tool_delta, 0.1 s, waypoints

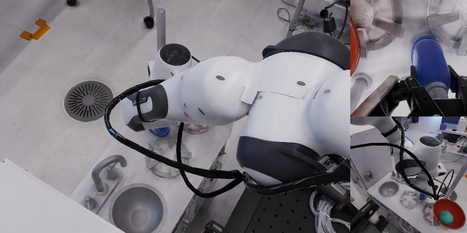R -50 1014 593, -14 99 9, -52 1 -86, 43. Camera 1088, 0 86 51, 100 0 0

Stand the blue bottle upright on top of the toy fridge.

R496500474500500500461
